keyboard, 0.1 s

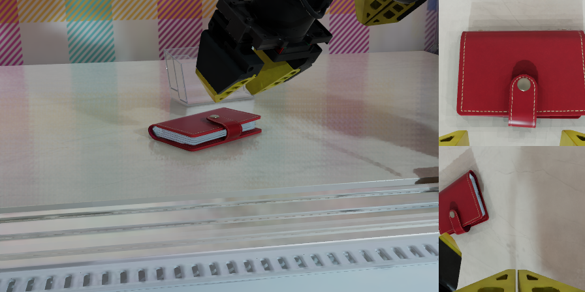R 162 56 658, -59 80 9, 78 53 33, 0. L 16 118 576, -43 81 40, 71 2 70, 50. Camera 180, 0 30 95, 100 1 0

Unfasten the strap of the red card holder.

L> a3 f3 w2 x1
